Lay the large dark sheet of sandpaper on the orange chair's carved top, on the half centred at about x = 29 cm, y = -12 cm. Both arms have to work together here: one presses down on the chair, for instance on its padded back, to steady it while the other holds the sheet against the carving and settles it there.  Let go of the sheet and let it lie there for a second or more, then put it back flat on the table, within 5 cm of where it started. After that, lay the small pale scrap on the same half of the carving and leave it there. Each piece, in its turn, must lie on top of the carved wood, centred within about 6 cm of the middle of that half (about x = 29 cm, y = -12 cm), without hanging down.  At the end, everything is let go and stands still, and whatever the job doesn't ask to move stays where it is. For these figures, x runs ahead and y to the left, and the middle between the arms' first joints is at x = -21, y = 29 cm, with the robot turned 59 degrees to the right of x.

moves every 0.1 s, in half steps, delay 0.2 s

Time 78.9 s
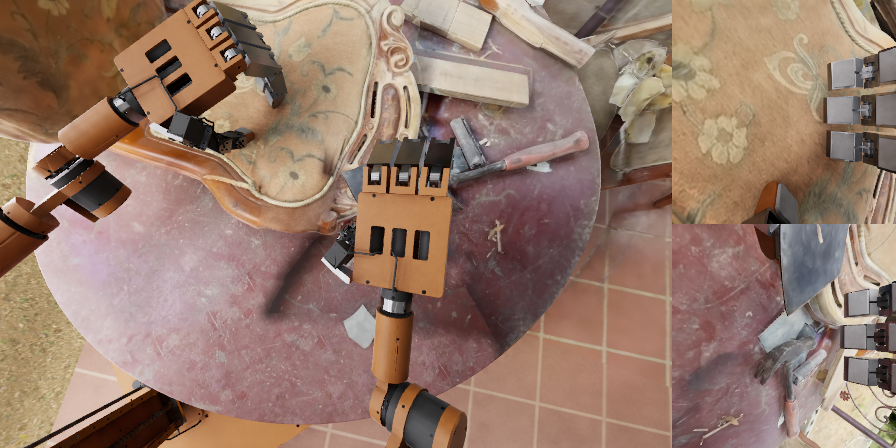C578 R524618288522595520419530450078e491579151 L462615330508600504522494597061e350596243

hold
R500502500
R502504500
R504502500
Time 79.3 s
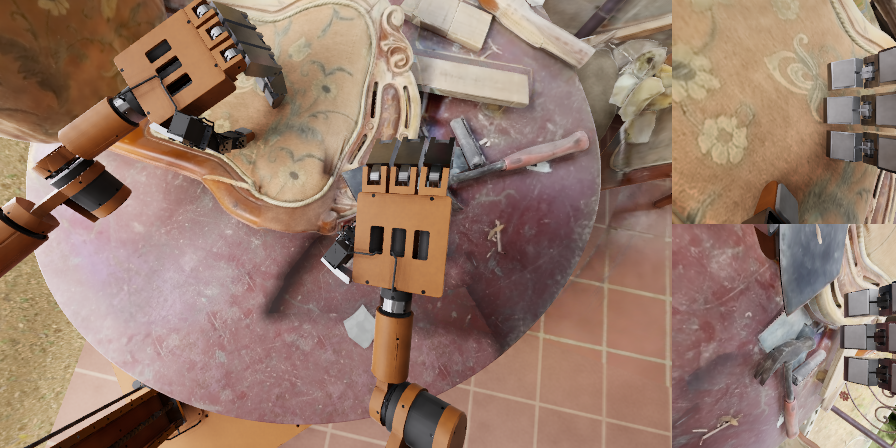C578 R524618288523595520419530450078e491579151 L462615330508600504522494597061e350596243

R504502498
R502502498
R504504498
R504504498
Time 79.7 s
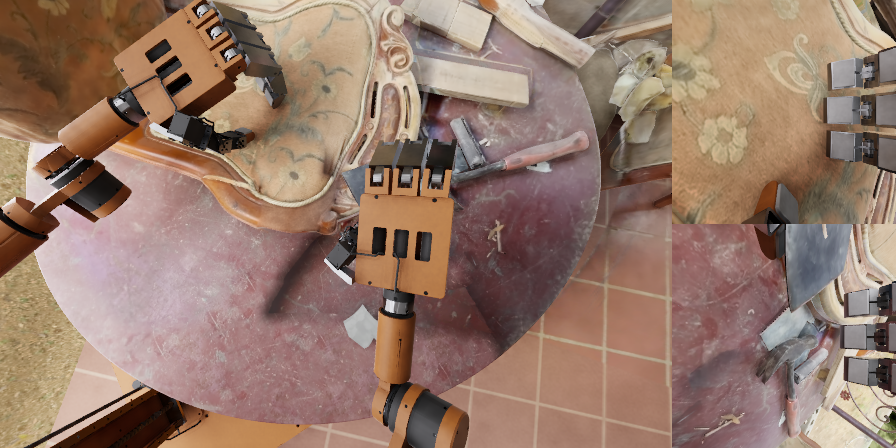C578 R525619288523595520419530450078e492579151 L462615330508600504522494597061e350596243

R504502500
R504502500
R504502498
hold
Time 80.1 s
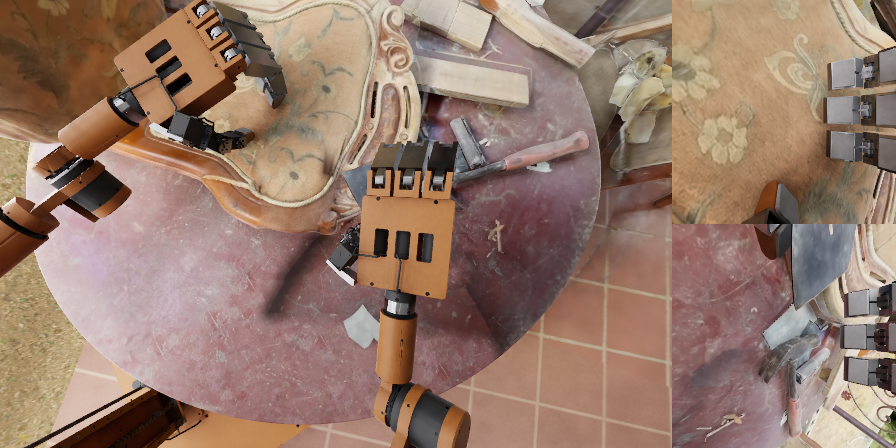C578 R526620287523595520419530450078e492578151 L462615330508600504522494597061e350596243

hold
hold
hold
hold
hold
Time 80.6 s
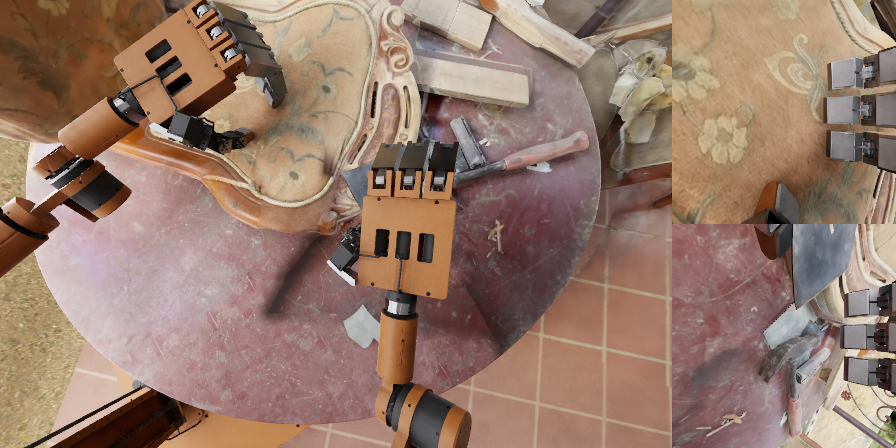C578 R526620287523595520419530450078e492578152 L462615330508600504522494597061e350596243

hold
hold
hold
hold
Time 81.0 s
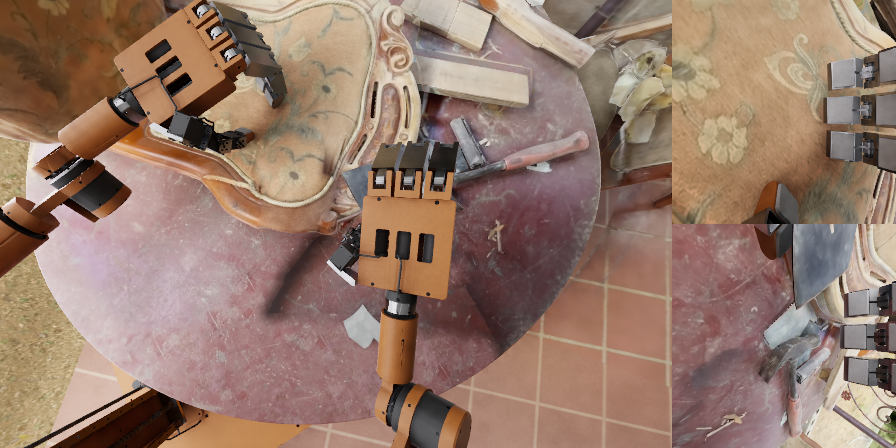C578 R526620287523595520419530449078e492578152 L462615330508600504522494597061e350596243

hold
hold
hold
hold
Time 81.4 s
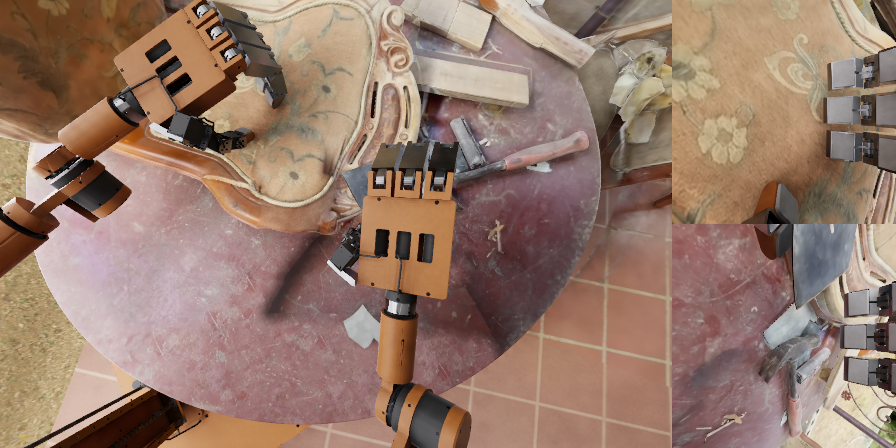C578 R526620287523595520419530450078e492578152 L462615330508600504522494597061e350596243

hold
hold
hold
hold
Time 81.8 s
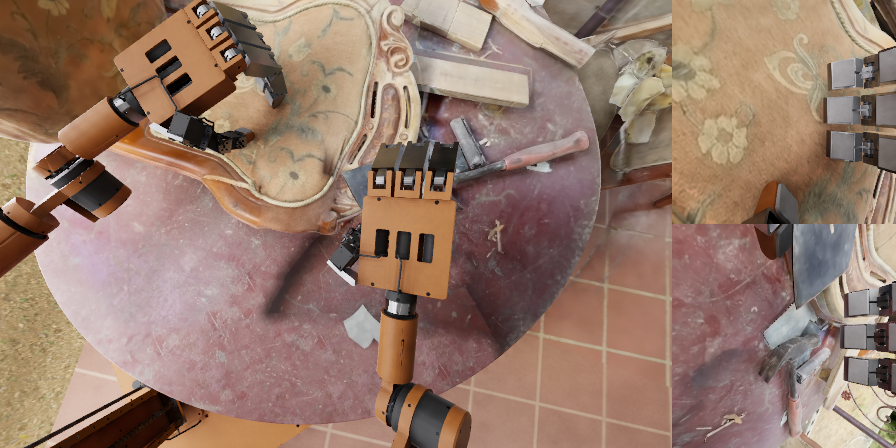C578 R526620287523595520419530450078e492578152 L462615330508600504522494597061e350596243

hold
R500492500500502492500
R500484500499504484500
R498480500499504482500
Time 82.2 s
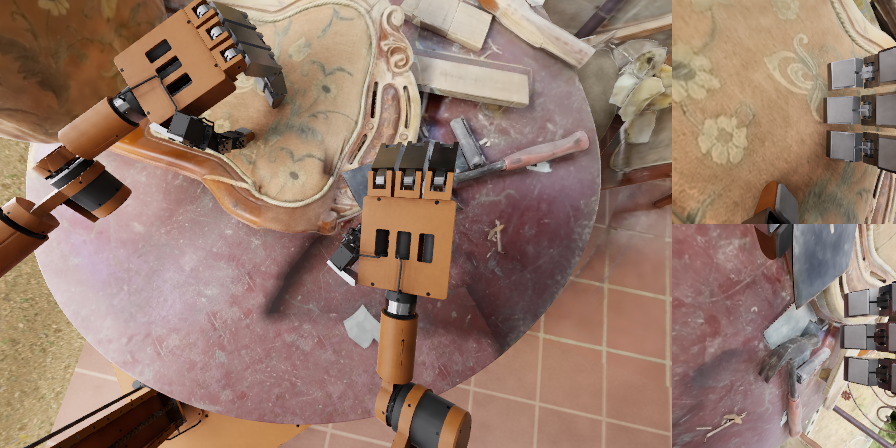C578 R527619287524595520419531450078e492578151 L462615330508600504522494597061e350596243

R496482500499504484500
R496482502499502490500
R500486500
R500494504
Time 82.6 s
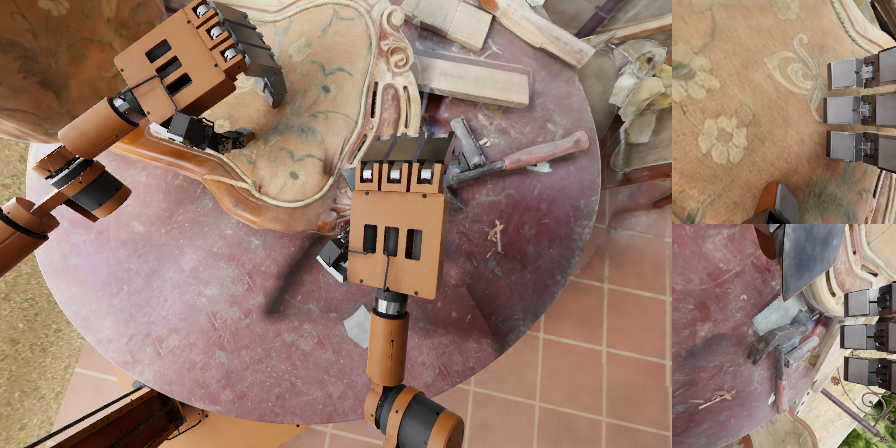C578 R526614288535592519422540452078e491581148 L462615330508600504522494597061e350596243

R500500508
R499500510
R497500510
R499498510
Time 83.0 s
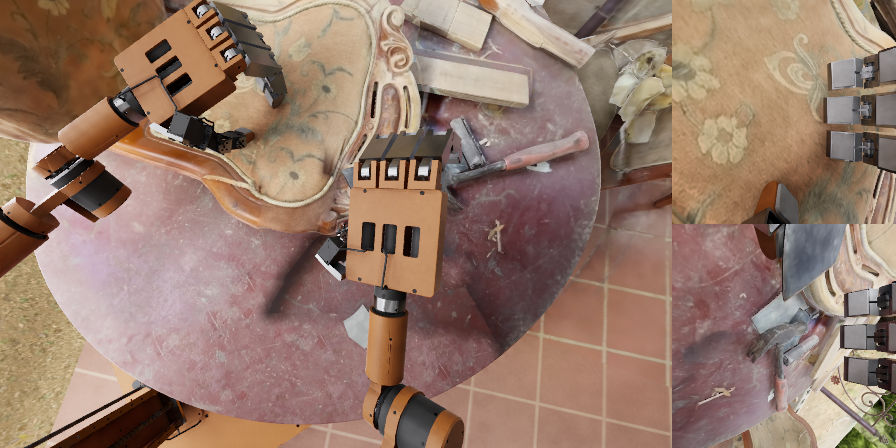C578 R526614288537591518422540452078e491581149 L462615330508600504522494597061e350596243

R499498510
R500502506
R500506502
R500508500
